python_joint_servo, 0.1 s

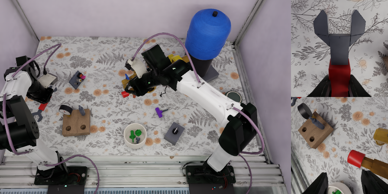R joints 42 95 89 -46 -22 0, 288 27 239, 18 65 -74, 78 -55 -30, 36. L joints 19 96 69 -53 2 40, 315 406 90, 16 2 -99, -35 -93 -8, 19. Camera -161 4 956, 49 -4 -87, -1 -100 4
right.servo_j([0.726, 1.661, 1.546, -0.800, -0.387, -0.002])
right.gripper.move(0.036)
left.servo_j([0.328, 1.682, 1.197, -0.925, 0.031, 0.695])
left.gripper.move(0.019)

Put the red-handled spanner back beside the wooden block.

right.servo_j([0.814, 1.739, 1.598, -0.740, -0.284, 0.005])
left.servo_j([0.349, 1.820, 1.263, -0.965, 0.022, 0.638])
left.gripper.move(0.000)
